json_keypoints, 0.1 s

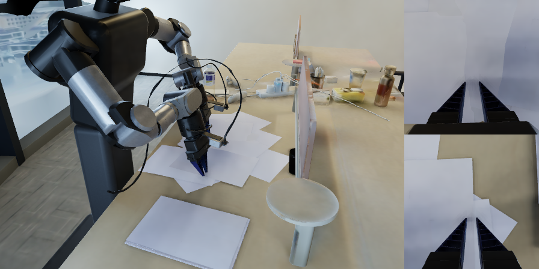R 331 -6 22, 34 -5 -94, -18 -98 -1, 23. L 274 272 23, 34 1 -94, 2 -100 0, 34. Camera 581 -944 694, -23 85 -47, 96 26 0
{"right": {"points": [290.3, -0.4, 134.5, 335.3, 14.8, 22.2, 327.3, -27.8, 21.5]}, "left": {"points": [232.9, 271.0, 135.5, 274.7, 245.4, 22.7, 273.4, 299.3, 22.9]}}

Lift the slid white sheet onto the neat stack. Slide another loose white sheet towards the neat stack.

{"right": {"points": [290.4, 0.5, 126.9, 335.0, 14.1, 14.4, 327.6, -25.9, 14.0]}, "left": {"points": [231.9, 271.4, 128.0, 273.2, 247.6, 15.0, 272.1, 297.6, 15.2]}}
